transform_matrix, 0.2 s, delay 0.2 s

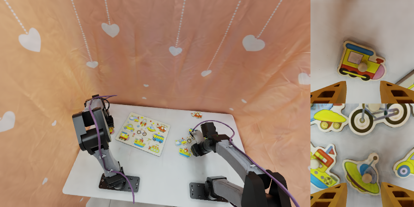R 203 -180 34, 20 12 -97, 46 -89 -1, 33. L 280 372 43, -2 -2 -100, 38 -92 1, 33. Camera -109 62 811, 63 3 -78, 9 -100 3
right matrix: 0.864 0.460 0.204 0.203 0.445 -0.888 0.117 -0.180 0.234 -0.010 -0.972 0.034; gripper: 0.033
left matrix: 0.924 0.382 -0.024 0.280 0.381 -0.924 -0.017 0.372 -0.028 0.006 -1.000 0.043; gripper: 0.033

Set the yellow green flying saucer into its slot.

right matrix: 0.834 0.480 0.271 0.212 0.459 -0.877 0.142 -0.179 0.306 0.005 -0.952 0.040; gripper: 0.034
left matrix: 0.922 0.386 0.001 0.280 0.386 -0.922 0.000 0.373 0.000 0.001 -1.000 0.075; gripper: 0.034
